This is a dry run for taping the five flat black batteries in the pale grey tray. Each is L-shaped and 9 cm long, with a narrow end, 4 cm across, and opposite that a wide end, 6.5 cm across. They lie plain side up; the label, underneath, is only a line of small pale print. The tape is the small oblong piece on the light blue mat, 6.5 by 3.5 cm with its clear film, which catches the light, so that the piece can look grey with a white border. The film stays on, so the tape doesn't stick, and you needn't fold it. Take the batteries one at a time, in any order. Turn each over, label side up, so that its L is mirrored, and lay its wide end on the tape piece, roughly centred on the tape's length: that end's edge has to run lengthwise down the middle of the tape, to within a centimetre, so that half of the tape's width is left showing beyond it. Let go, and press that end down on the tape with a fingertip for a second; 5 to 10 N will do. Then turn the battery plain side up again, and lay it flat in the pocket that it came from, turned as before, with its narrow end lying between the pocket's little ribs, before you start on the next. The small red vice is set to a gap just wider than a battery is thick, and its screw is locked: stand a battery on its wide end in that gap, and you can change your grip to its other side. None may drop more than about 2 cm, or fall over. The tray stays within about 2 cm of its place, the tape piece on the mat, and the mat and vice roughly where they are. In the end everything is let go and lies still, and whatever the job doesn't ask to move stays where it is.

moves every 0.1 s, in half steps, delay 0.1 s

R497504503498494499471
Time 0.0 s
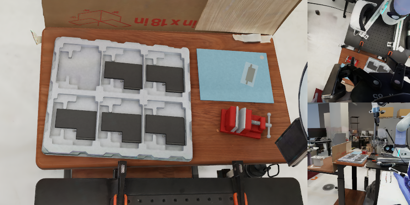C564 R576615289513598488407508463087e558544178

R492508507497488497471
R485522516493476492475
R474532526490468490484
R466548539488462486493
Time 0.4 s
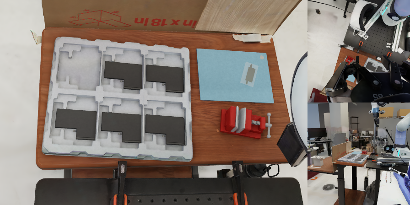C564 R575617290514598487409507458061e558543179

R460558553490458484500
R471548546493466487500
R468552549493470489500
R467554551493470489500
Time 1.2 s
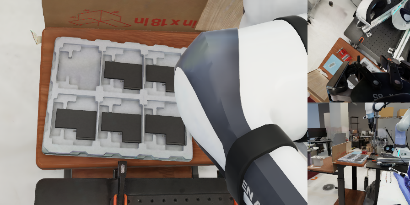C564 R562632301527595484427510433058e559536196

R457562560493468489500
R456560565492468488500
R456554565493470489500
R453556568493468489500
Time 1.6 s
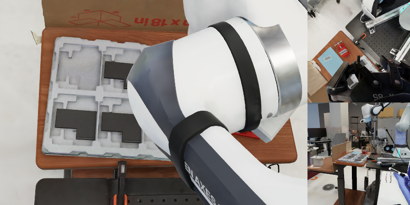C564 R555642306534593485437510423058e557534208

R451558571493468489500
R452556569492470491500
R449558570492468491500
R448560571492468491500
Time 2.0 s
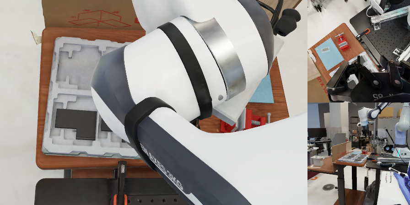C564 R548651313540591486449509415058e553533221

R451558571492468491500
R448560571492468491500
R447562573492468491500
R448558571493470492500
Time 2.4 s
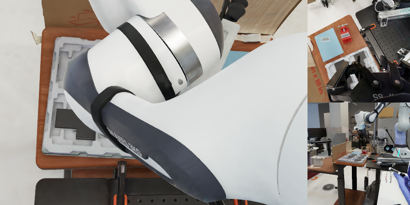C564 R541660320546588488462507408058e549535235

R449556567493470492500
R454552563493470492500
R459544557493472492500
R467534548495478493500
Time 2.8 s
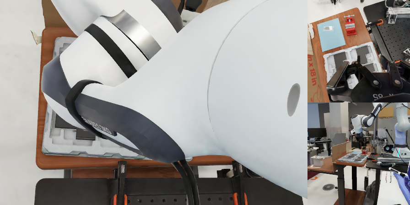C564 R534669327551585491477504403058e544539247

R472526544497478495500
R477518538497478495500
R480514535497478495500
R482512532497480495500
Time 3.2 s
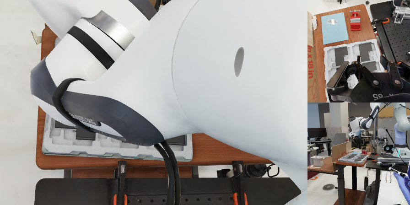C564 R531673331554584493484502401058e541541253

R482510529498482496500
R487506526498486496500
R487506526498484496500
R487506526497482495500
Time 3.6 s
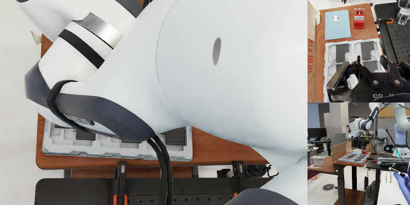C564 R529675332556583496491501400058e540543256

R488504521498484496500
R491502518498488496500
R492498517500492497500
R495494516500494500500
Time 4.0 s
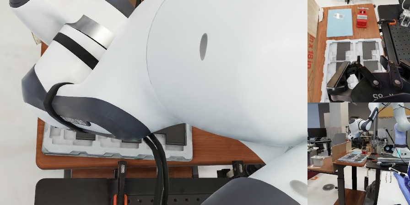C564 R528676333557582497496499400058e539544257

R496494515
R497494513
R498494512
R499496507
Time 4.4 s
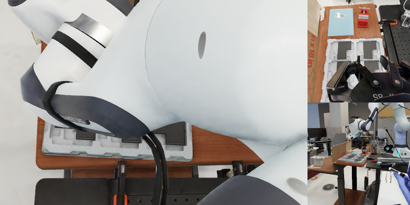C564 R528676335557582498498499400058e538544257

R499498504
hold
hold
hold
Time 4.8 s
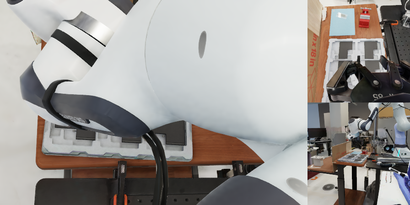C564 R528676336557582499499499400058e538544258

hold
R507506498500500497500
R512512497499500494500
R526526490500500490500
R538540484501502486500
R552558477501504483500
R562570470501506483500
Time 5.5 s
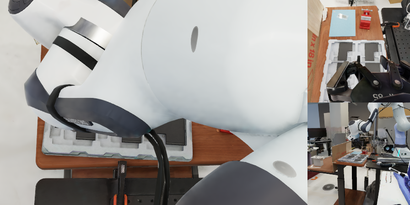C564 R530679335561580500501499400058e538546260

R555562473501506486500
R548562475504506488500
R538556482506506489500
R531550484506504492500
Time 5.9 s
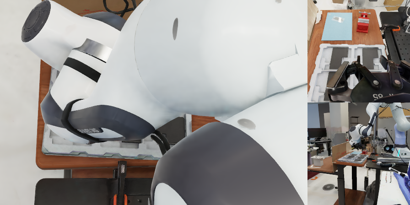C564 R538688332567574498500497400058e536550265

R524544486507504495500
R517538488505504497500
R512532492507504498500
R508528493507502498500
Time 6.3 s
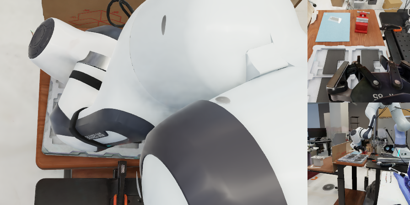C564 R542695330570571497499496400058e535553269

R505524497507502498500
R505524497507502498500
R503518500508502499500
R502518501507502501500
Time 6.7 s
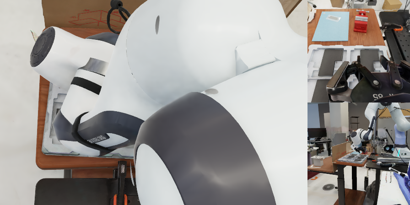C564 R543698329571570497500496400058e535555271

R500518503507504501500
R500514503507504501500
R499510504507504501500
R499508504507502501500
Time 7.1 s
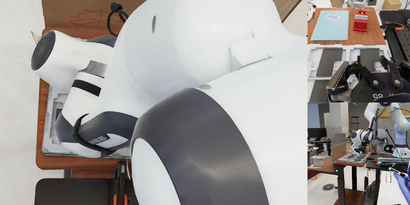C564 R543699329571570497499496400058e534556272

R499504504507502501500
R499504502507502501500
R499504502507502501500
R500502500507502501500
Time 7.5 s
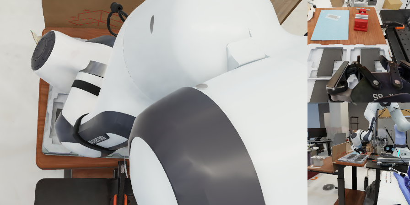C564 R543700330571570497499497400058e534556272

hold
R501502496
R502500494
R502500494
